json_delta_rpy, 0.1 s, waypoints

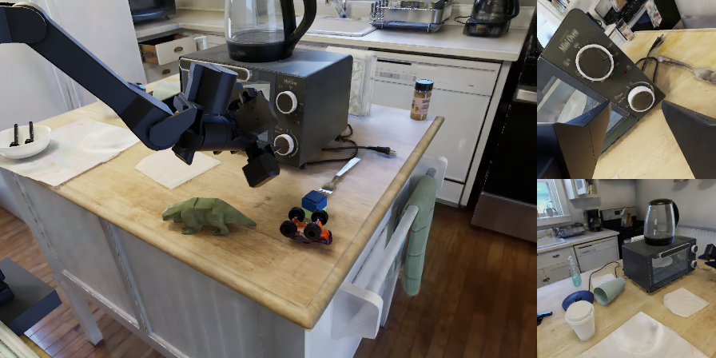R 462 -215 110, 92 -14 -37, -37 -66 -66, 57. Camera -68 -550 405, 71 46 -53, 52 -85 -4

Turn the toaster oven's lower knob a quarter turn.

{"done": true}
